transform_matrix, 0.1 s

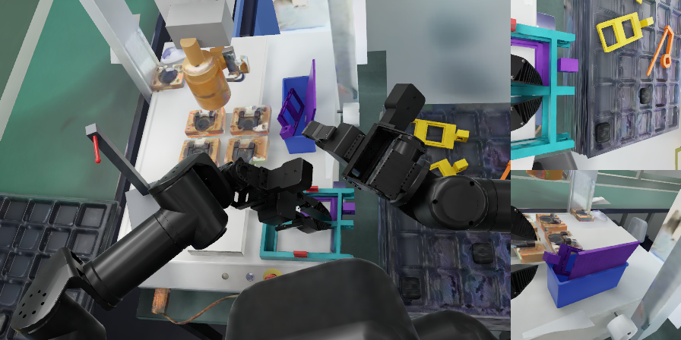R 494 -111 167, 76 33 -57, -35 -53 -77, 26. L 381 -77 38, -23 -60 -77, -93 36 -1, 11. Camera -1 -9 967, 50 3 -86, -25 -95 -18
right matrix: 0.555 -0.349 0.755 0.494 -0.782 -0.528 0.331 -0.111 0.283 -0.774 -0.566 0.167; gripper: 0.026
left matrix: -0.286 -0.931 -0.226 0.381 -0.715 0.365 -0.596 -0.077 0.638 -0.009 -0.770 0.038; gripper: 0.011

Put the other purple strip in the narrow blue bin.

right matrix: 0.661 -0.104 0.743 0.458 -0.599 -0.669 0.439 -0.122 0.452 -0.736 -0.504 0.159; gripper: 0.027
left matrix: -0.285 -0.934 -0.215 0.385 -0.719 0.357 -0.596 -0.076 0.633 -0.016 -0.774 0.038; gripper: 0.000
